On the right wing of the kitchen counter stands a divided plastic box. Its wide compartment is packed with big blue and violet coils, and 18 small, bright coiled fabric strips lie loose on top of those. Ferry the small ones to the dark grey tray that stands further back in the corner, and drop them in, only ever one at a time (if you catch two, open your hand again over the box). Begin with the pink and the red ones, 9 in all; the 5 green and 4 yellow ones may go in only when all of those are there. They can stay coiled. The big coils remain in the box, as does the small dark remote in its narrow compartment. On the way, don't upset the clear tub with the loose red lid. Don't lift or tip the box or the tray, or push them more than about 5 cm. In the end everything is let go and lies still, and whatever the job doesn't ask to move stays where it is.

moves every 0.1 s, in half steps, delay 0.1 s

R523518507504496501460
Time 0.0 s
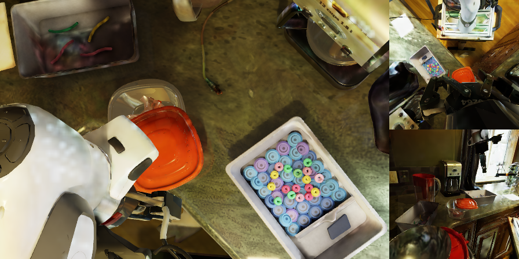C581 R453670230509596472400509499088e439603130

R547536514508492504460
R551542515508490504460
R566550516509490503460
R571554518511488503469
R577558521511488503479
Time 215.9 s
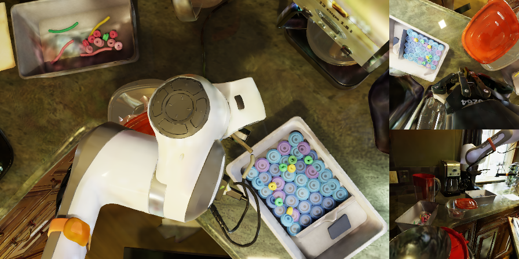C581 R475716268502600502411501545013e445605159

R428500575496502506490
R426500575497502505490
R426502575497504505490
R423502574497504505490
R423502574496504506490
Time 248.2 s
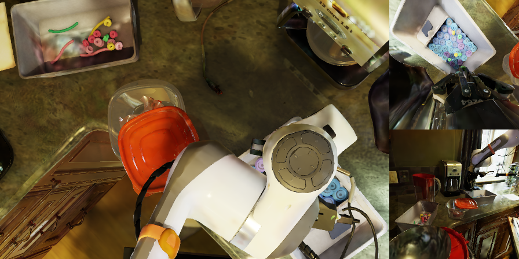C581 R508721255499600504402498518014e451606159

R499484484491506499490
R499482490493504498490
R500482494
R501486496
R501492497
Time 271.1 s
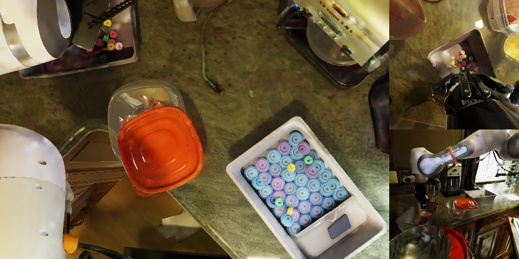C581 R408729319501600499464499407013e432635204

R488530515
R487524517
R487520517
R489516516
R489516516505502503523
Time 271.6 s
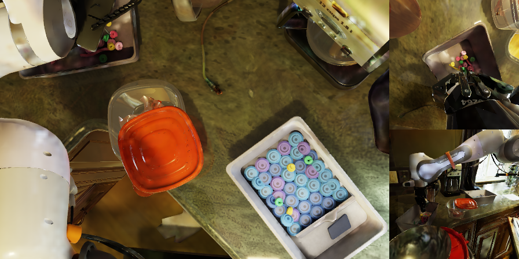C581 R408735319501600498464498407013e431638206

R491516516505502503523
R491514516505500503523
R491510516505500503514
R492504515505500503505
R492500513
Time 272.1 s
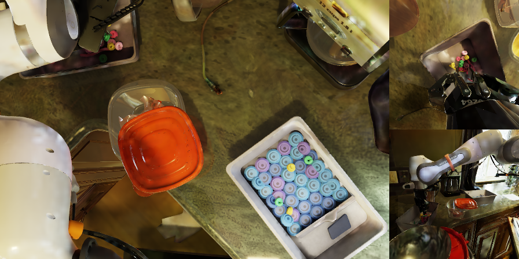C581 R408738319501600497464498407036e431640206

R492498513505500503500
R492498513
R492498513
R493500511
R496500508
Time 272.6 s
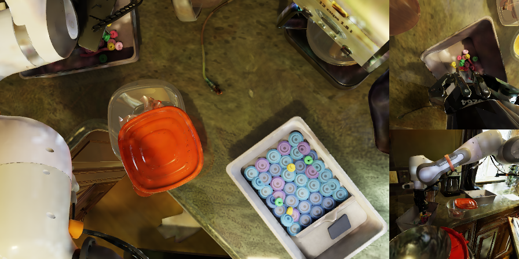C581 R407737320501600499464499407036e431640207

R499502504
hold
hold
hold
hold
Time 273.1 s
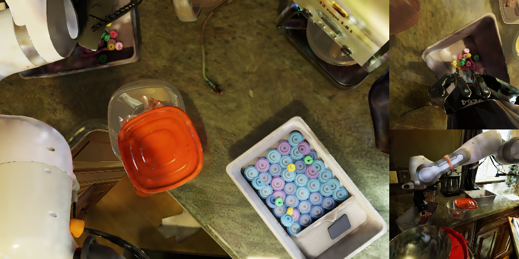C581 R407738321500600500464500407036e431640207

hold
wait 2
R504456494500500500494
R511414490500500500494
R535384472
R556368448
